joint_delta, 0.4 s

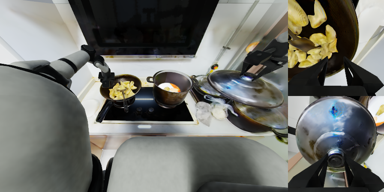R joints -104 83 -85 -86 11 -26 -91, 382 -409 365, 0 0 -100, 94 34 0, 42. L joints -60 42 -37 -61 -55 -73 -68, 567 337 179, 11 20 -97, -23 96 17, 44. Torso joints 602. Base. Camera 64 61 561, 70 0 -71, 0 -100 0

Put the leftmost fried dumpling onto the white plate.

R500500500500500500500458 L532454564536403476531501
